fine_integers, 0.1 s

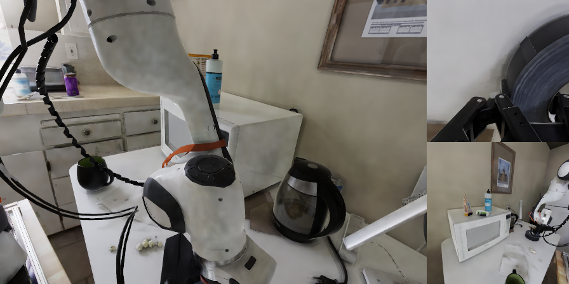R 299 -399 24, 12 -11 -99, 69 72 0, 43. Camera 65 -519 502, 71 59 -38, 66 -75 8
29937,-39898,2414,11115,27743,-906,4288

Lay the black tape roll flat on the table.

29998,-40104,2906,11094,27668,-972,377
